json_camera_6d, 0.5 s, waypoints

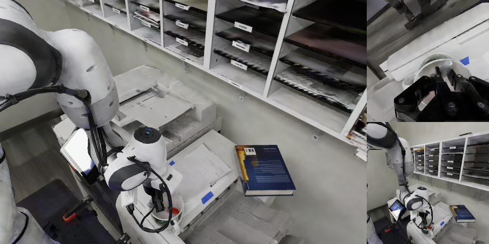R -86 289 885, 1 75 66, -25 -63 73, 20. Camera 864, 0 -76 -65
{"arm": {"position": [-0.086, 0.289, 0.885], "rotation": [-0.968, 0.171, -0.181, -0.249, -0.634, 0.732], "gripper": 0.020}}

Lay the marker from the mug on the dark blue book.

{"arm": {"position": [-0.094, 0.214, 0.816], "rotation": [-0.968, 0.167, -0.187, -0.250, -0.630, 0.735], "gripper": 0.000}}
